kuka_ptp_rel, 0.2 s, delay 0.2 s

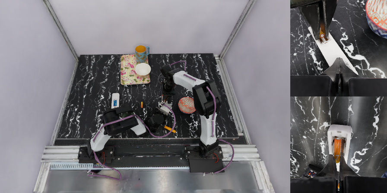R joints 26 119 87 -49 -4 26, 340 -103 41, 11 13 -98, 1 -99 -13, 9. L joints -69 123 46 61 -37 -5, 263 -100 38, 84 -51 -21, -53 -84 -7, 0. Camera -176 14 958, 50 1 -86, 0 -100 -1

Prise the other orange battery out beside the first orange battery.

R: PTP_REL {A1 0.01, A2 -0.11, A3 0.20, A4 -0.37, A5 0.31, A6 0.35}
R: GRIP(0.0)
